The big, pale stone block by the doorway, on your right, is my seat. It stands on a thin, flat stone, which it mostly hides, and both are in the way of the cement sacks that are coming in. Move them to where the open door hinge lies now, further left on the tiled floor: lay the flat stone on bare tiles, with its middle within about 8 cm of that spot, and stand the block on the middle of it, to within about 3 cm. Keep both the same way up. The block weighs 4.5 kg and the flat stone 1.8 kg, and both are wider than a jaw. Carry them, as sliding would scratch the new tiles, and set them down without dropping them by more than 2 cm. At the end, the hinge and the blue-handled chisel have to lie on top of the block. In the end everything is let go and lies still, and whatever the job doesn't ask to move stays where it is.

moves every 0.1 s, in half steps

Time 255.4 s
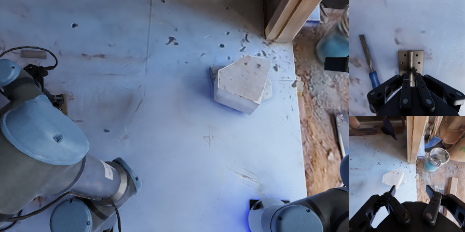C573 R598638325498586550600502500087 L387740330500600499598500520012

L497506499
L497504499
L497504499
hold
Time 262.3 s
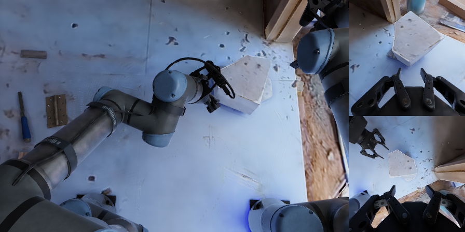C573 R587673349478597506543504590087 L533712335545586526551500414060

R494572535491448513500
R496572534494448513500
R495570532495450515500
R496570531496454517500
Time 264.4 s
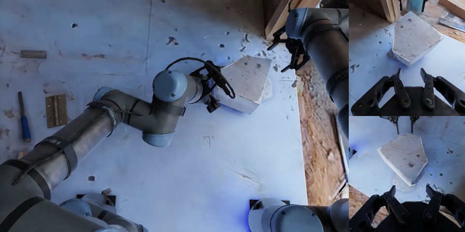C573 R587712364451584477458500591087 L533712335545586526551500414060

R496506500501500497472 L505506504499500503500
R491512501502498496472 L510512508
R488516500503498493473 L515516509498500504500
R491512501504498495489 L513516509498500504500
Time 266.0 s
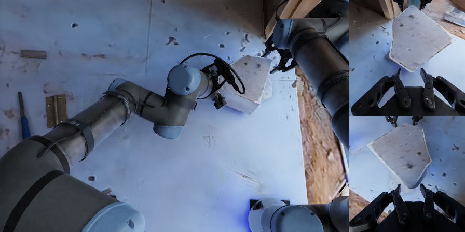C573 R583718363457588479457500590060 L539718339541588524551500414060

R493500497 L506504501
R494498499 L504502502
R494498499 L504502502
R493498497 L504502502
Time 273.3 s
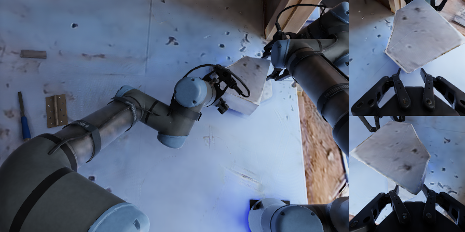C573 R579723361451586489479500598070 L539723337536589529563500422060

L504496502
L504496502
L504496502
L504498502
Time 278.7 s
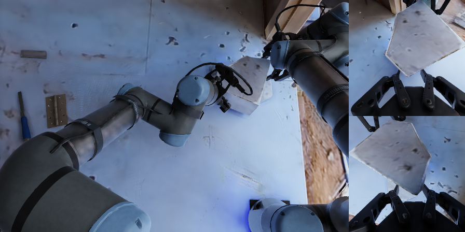C573 R579723361452587490479500598070 L541722338536589529564500423060

R506506506 L491510489
R506506506 L492510491
L497506499
hold
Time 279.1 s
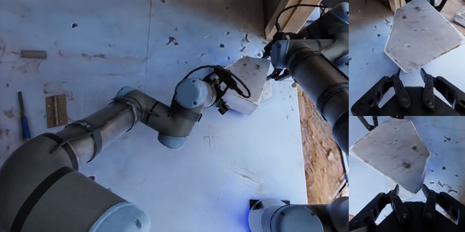C573 R580724361452587489479500598070 L539723336536588529564500423060

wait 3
R500498500 L501498502
R499498498 L504496502
L504496502
R498496497 L504494502
R498496497 L502496503
R498496497 L502494503
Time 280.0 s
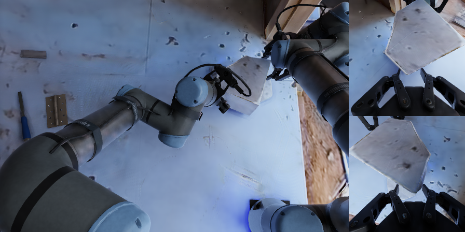C573 R580724361452587490479500598070 L540723337536588529564500423060

R496498498 L504496502
R495498496 L504498502
R495498496 L504496502
R496498498499500503500
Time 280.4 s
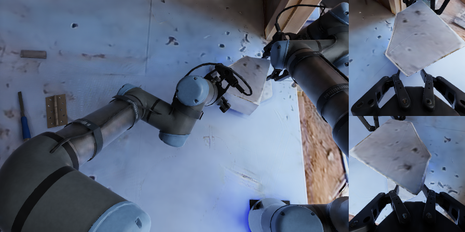C573 R579723361452587489479500598070 L540722337536588529564500423060

L503498501502500499500
R497498499 L503496501
R497498499 L504494502
R496498500 L504494502
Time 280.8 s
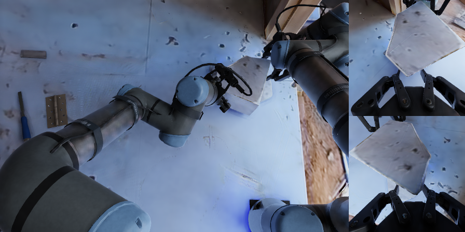C573 R579723361451587489479500598070 L541722338536588530564500423060

R496498500 L504494502502502499500
R496496500 L504492502
R496496500 L504490502
R494494502 L506490501
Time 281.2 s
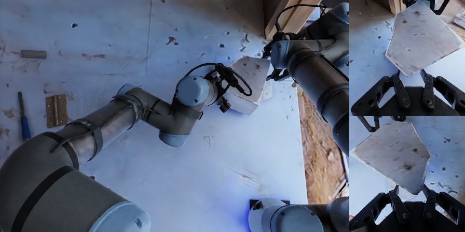C573 R579723361451587489479500598070 L541722338537588530563500422060

R494494502 L506488501
R494492502 L506488501
R496494500 L507488503
R496494500 L507490503
R494494502 L507490503
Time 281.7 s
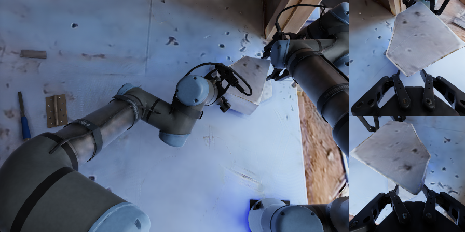C573 R579723361451587489479501598070 L540722338536588530563500422060

R494494502 L505490504
R494494502 L507490503
R494494502 L507490503
R494494502 L507490503
R494494502 L507490503
R494494502 L507490503
R494494502 L507490503
R494494502 L505490504
R494494502 L507490503
R496494500 L505490504503500498500
R496496500500498504500 L505490504504500495500
R494496499 L505490504506500494500
R494496499 L505490504506500494500
R494498499498500504500 L505492504505500497500
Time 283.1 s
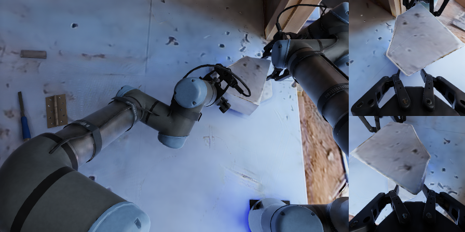C573 R579723361450586489478500598070 L541721337538587531563500423060

R494498499 L506492506504500495500
R494498499 L506492506
R494498499 L505492504
R493498500 L505492504
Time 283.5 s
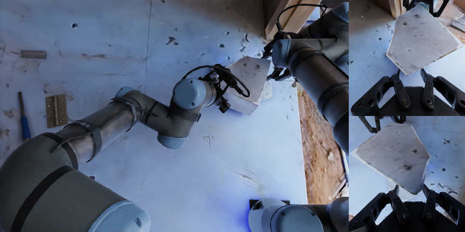C573 R579723361450586488478501598070 L541721338539586532563500423060

R493498500 L505492504
R493498500 L505492504
R493498500 L505492504
R493498500 L505492504
R493498500 L505492504
R493498500 L505492504
R493498500 L505492504
R493498500 L505492504
R494498499 L505492504
R494498499 L505492504
R493498500 L505492504
R493498500 L505492504
R492498498 L507490503
R490496499 L508488505
R490496499 L508488505
R490496499 L508486505503502498500
R489496498 L508484505
R489494498500500504500 L509484506505502497500
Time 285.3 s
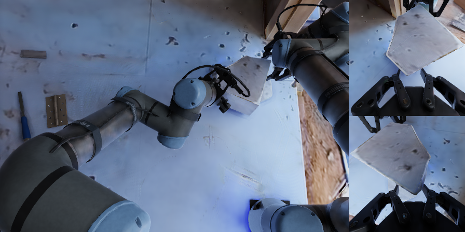C573 R579723361450586488479501598070 L541721338539586532563500422060

R487494499 L510482505504500495500
R487492499 L510480505504500495500
R490490499 L510478505504500495500
R490486499 L510474505505502497500
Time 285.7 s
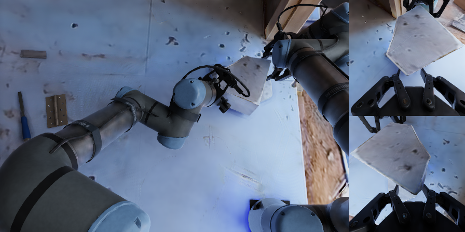C573 R579723360449585489479500598070 L541721338539586532564500423060

R490482499 L510472505
R486480500 L507470507
R484480501 L505470508
R479482501 L502470511
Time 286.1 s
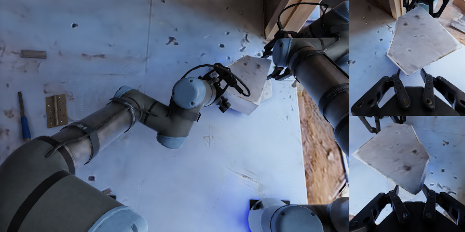C573 R579721360449585489479500598070 L540719338539586532563500423060

R476484504 L500474512
R472488504 L497476514
R468488506 L493476514504502495500
R466490506 L490478514
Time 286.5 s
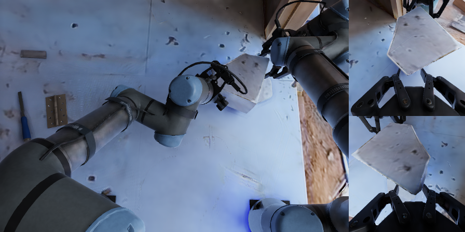C573 R576720362449585489479500598070 L538718339539586532563500422060

R464490504 L488480515
R466490506499502503500 L491482515
R463494505 L488484515
R464494504 L490482514503504498500
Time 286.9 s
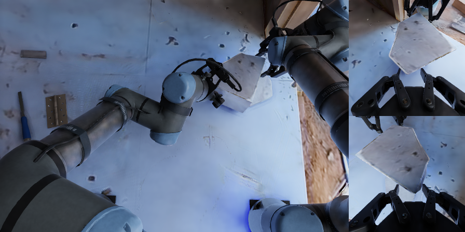C573 R575720363449586489479500598070 L535717341541585532562500422060

R448490505 L482490512
R445490507 L480494510
R430490509 L480496510
R428490511 L473496517
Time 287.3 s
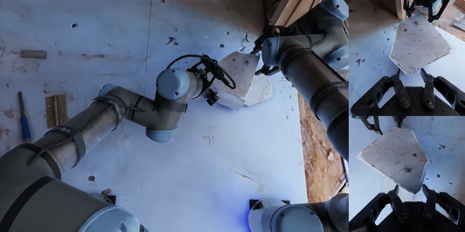C573 R570719365450586490480500598070 L531716343540586532562501422061

R500500500500500500500 L500500500500500500500
R500500500 L500500500
hold
R506500501
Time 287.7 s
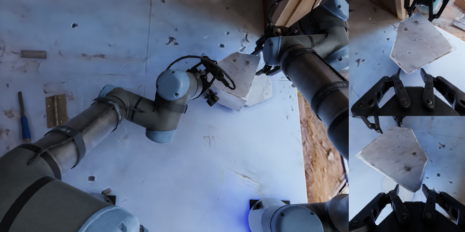C573 R571720365450586490480500598069 L531717342540586532562501422060

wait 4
R503506501 L500502500
R504510502 L500504500
R503508501 L500504500
R500508500499500506500 L499504498501500497500
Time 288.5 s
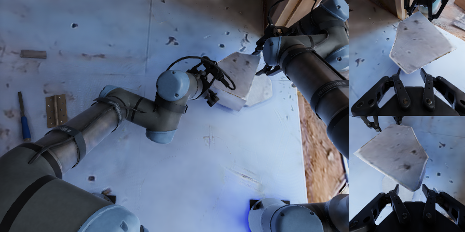C573 R572721365450586490480500598069 L531717342540586532562501422060

R497508499497500509500 L499504498
R497510499497500514500 L500504500
R497506499498500508500 L501502502
R499506498498500508500 L500504500501502497500
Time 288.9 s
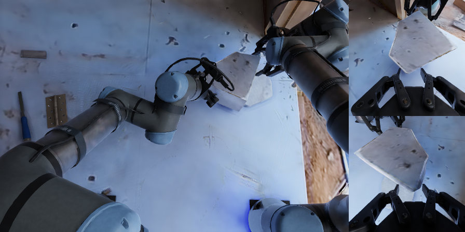C573 R571722365444582489480500598069 L531718342541585532562500422060

R499506498498500508500 L500504500
R499508498498502511500 L500506500
R498506501498502508500 L500504500
R500506500499500506500 L500504500502500499500
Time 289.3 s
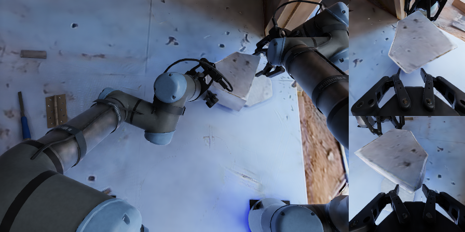C573 R571723365440579488481500598069 L531719342542585533561500421060

R499504498
R496500498 L502502503
R496500498 L504500502
R494500499 L504500502
